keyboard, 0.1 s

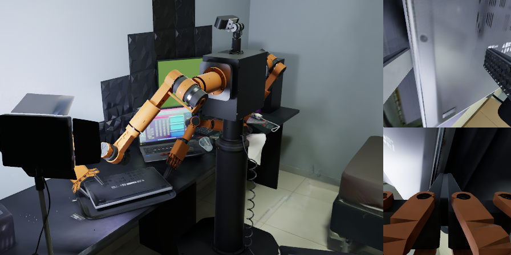R -128 854 1630, -45 71 -54, 48 71 52, 0. L -443 846 1470, 48 84 25, 74 -55 39, 73. Camera 897, 0 34 94, 100 0 0

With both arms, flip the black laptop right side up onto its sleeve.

R> d1 w1 L> d1 w1
